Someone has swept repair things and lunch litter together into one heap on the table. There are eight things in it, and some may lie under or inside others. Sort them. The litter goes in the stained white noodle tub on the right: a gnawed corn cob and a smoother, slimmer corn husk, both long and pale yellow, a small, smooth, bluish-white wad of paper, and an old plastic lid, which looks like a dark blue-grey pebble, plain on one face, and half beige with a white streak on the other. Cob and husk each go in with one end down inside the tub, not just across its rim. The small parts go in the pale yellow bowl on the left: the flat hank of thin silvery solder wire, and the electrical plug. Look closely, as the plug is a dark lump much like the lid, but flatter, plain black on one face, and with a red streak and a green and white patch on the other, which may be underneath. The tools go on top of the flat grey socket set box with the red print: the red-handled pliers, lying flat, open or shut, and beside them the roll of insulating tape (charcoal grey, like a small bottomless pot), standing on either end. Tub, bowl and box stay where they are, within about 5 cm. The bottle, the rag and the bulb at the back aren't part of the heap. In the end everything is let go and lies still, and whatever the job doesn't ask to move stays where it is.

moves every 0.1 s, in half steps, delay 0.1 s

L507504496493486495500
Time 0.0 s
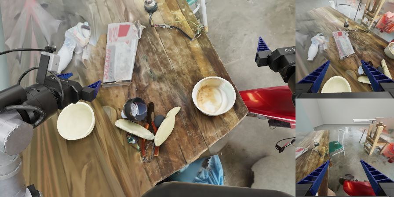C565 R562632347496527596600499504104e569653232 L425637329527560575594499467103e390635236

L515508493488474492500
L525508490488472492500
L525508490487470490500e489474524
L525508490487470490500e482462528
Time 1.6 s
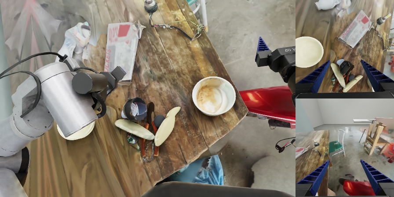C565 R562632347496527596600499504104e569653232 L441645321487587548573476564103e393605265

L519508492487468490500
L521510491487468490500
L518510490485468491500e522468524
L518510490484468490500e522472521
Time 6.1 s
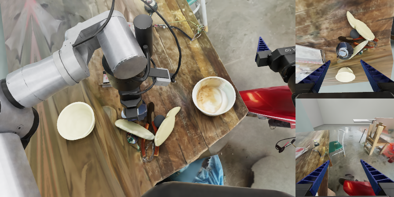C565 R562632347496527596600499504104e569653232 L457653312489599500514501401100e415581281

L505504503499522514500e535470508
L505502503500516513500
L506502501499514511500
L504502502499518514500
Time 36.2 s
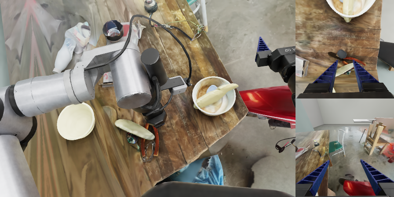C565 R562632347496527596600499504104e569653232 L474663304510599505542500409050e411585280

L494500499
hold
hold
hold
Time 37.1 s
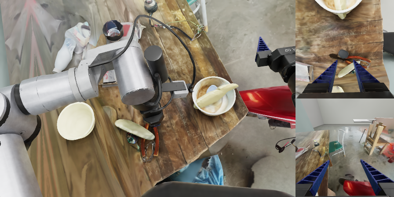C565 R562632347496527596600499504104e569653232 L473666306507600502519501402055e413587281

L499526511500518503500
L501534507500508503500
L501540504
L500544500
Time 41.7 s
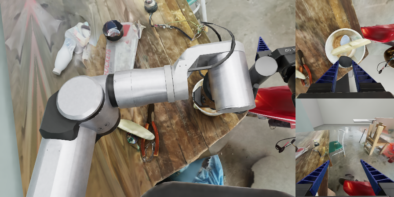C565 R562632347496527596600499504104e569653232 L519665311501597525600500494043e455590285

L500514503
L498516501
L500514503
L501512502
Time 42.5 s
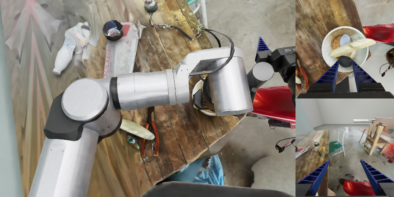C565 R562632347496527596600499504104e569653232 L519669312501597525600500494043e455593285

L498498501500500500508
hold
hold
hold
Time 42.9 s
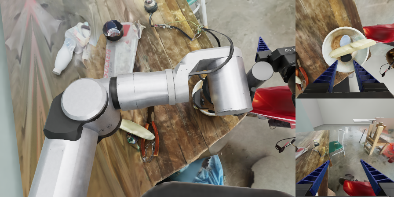C565 R562632347496527596600499504104e569653232 L519669312501597525600500494052e455592285

L500466497
L498432494
L489434496500512500500
L477456493500522503500
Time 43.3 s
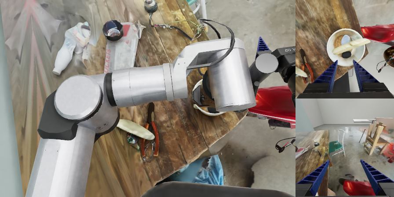C565 R562632347496527596600499504104e569653232 L518659311502597524600501490052e453588285

L466480489498528504500
L464494488498536504500
L459504487497536505500
L459506487495536504500
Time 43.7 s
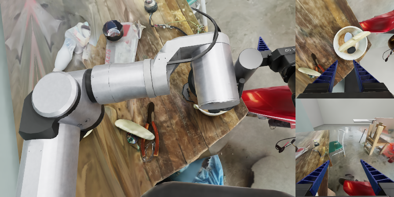C565 R562632347496527596600499504104e569653232 L508657308504598522593504463052e443586286

L459508487495536504500
L456508487495536504500
L457506486495536504500
L456506487498536504500
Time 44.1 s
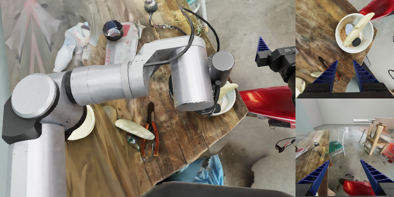C565 R562632347496527596600499504104e569653232 L500658306506598518581506442052e435586286

L457508486498538504500
L457508486495536504500
L457508486495536504500
L456508487497536505500
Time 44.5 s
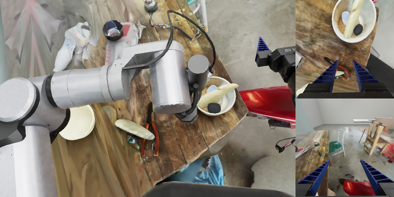C565 R562632347496527596600499504104e569653232 L490659304507599514561507421052e426586285

L456508487497536505500
L456506487495536504500
L456506487495536504500
L456506487497536505500
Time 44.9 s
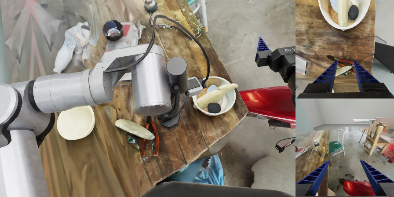C565 R562632347496527596600499504104e569653232 L481660302506599509536506407052e417586282

L457508486497536505500
L456508487495536504500
L456508487495536504500
L456506487497534505500
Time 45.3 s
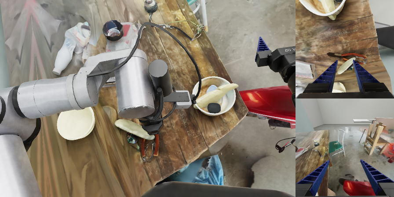C565 R562632347496527596600499504104e569653232 L470662299504600505506504400052e410586279

L475504492498520501500
L478504492498516501500
L474504490497522503500
L472504492497522503500
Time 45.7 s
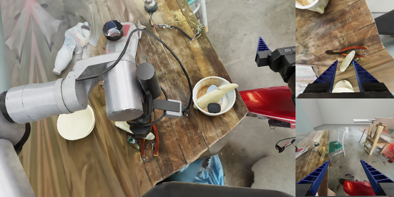C565 R562632347496527596600499504104e569653232 L465662298504600503492503400052e406586277

L483504495498512501500
L489504496498510501500
L488502495498512501500
L486502496498510501500
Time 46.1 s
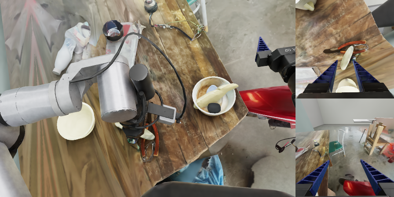C565 R562632347496527596600499504104e569653232 L462663297502600501481502402052e403586275

L489504496498508501500
L489504496498508501500
L489502496498508501500
L489502496498508501500
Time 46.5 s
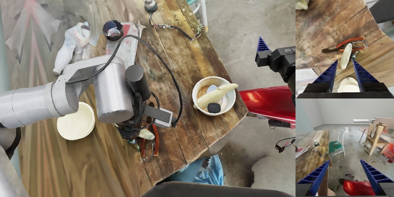C565 R562632347496527596600499504104e569653232 L460663296502600501476501403052e402585275

L492502496500506503500
L495502497
hold
hold
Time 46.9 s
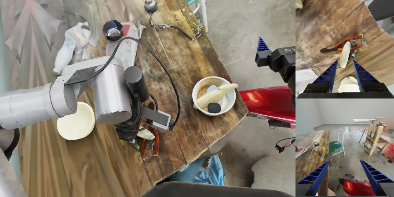C565 R562632347496527596600499504104e569653232 L459663296501600500473500404052e402586274

hold
L500524500
L503546497502496499500
L502550493
L501544494
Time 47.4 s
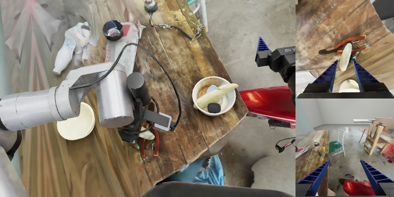C565 R562632347496527596600499504104e569653232 L459670296501600501475502403052e402588275

L500540497
L502538499
L500522500497500500460
L499508498497500500460
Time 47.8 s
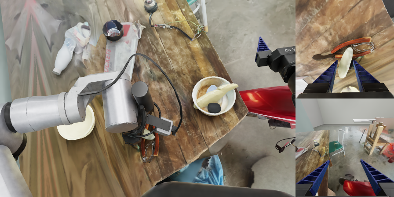C565 R562632347496527596600499504104e569653232 L459676295501600501474501403039e402592275

L500502500500500500462
L500500500500500500475
L500500500500500500475
L502500499500500500475
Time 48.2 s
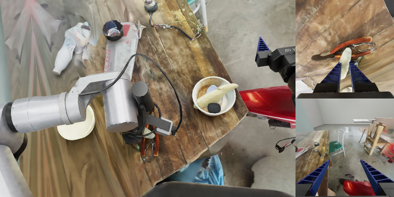C565 R562632347496527596600499504104e569653232 L459677296501600501474501403025e402591275

L502472499
L500442500
L502420506
L501416504e496472495
L502448506e497488497
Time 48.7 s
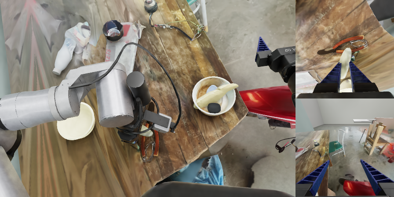C565 R562632347496527596600499504104e569653232 L459662295501600500474500403025e402587274

L503484503
hold
hold
L523496512501490494490
L544492526502480490490
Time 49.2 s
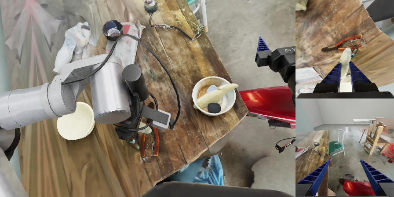C565 R562632347496527596600499504104e569653232 L460661296502600500477501403025e403586275

L558488536504476486490
L559486537504476486490
L557486538504476486490
L557488538504476486490
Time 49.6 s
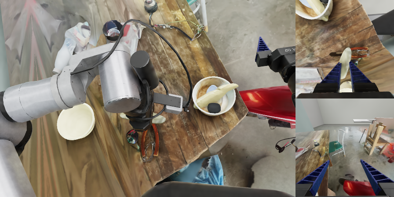C565 R562632347496527596600499504104e569653232 L473658303511599504495504400025e408587278

L557488538505476488490
L559488537505478488490
L558488536504478486490
L556488537503476487490
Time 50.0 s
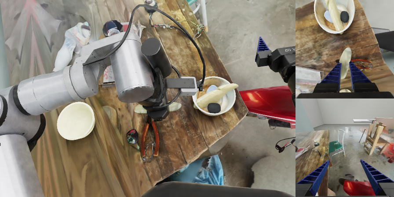C565 R562632347496527596600499504104e569653232 L486656311520597510515507401025e416588282

L557486538503476487490
L559486537504476486490
L556486537505476488490e534516511
L556488537505476488490e537518511
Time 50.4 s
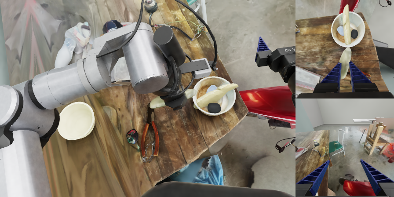C565 R562632347496527596600499504104e569653232 L497654317526595516531508405025e422589284

L556490534501476486490
L556490537503478487490
L557486538504476486490
L558486536504476486490
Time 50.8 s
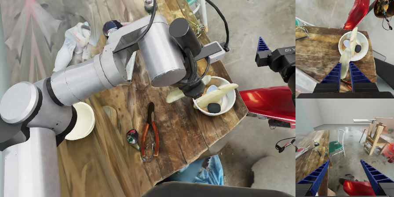C565 R562632347496527596600499504104e569653232 L509652324532592523548505412025e430591286

L556488537505476488490
L558488536505476488490
L555492535503476487490
L553496537504476486490
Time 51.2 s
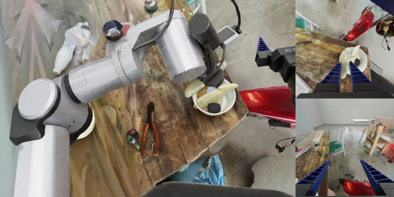C565 R562632347496527596600499504104e569653232 L521650331536588531563502422025e438592286

L537514526502484490490
L521530514500494497490
L506538511
L502534506e506528498
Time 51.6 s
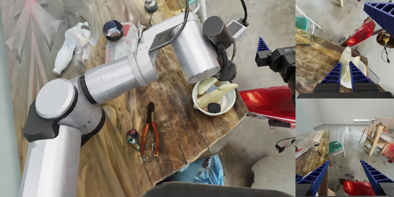C565 R562632347496527596600499504104e569653232 L527654335537586535568500427025e443595286

L500530503e502526499
L500516500
L500512503
L500514503
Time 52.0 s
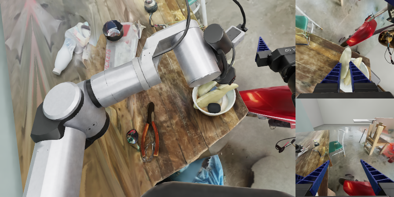C565 R562632347496527596600499504104e569653232 L527659335537586535568500427025e444598286

L498516501
L498512501
L500512503
L501514502
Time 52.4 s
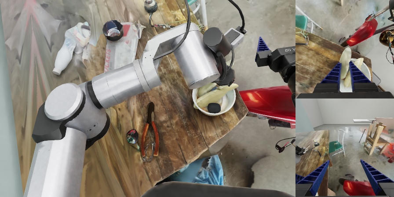C565 R562632347496527596600499504104e569653232 L527661335537586535568500427025e444599286

L500510500
L498504501500500500520
L500498503500500500520
L498498501500500500516
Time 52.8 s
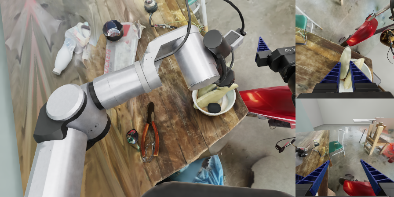C565 R562632347496527596600499504104e569653232 L527662335537586535568500427041e444600286

hold
hold
hold
L490474490
L478450482
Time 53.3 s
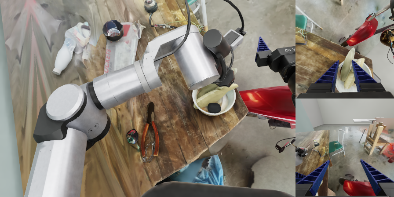C565 R562632347496527596600499504104e569653232 L525660334536587534569500427043e442599286

L467456475502490499500
L457478466500482500500
L449498459498480501505
L444508460498478501505
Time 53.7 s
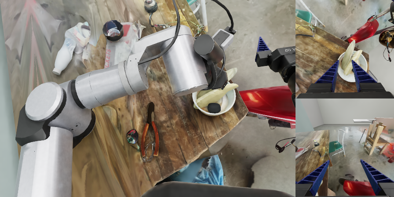C565 R562632347496527596600499504104e569653232 L515654327531587539579499438046e433596286

L447512463497482503500
L447512463497482503500
L443512462498480501500e461518490
L448512462498482501500e464520491
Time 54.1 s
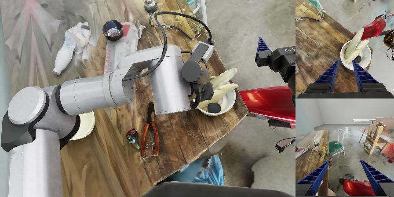C565 R562632347496527596600499504104e569653232 L505656321525588541586499449047e425597284

L450512461498480501505
L446508462498478501505
L448510465498482501500
L448510465498482501500
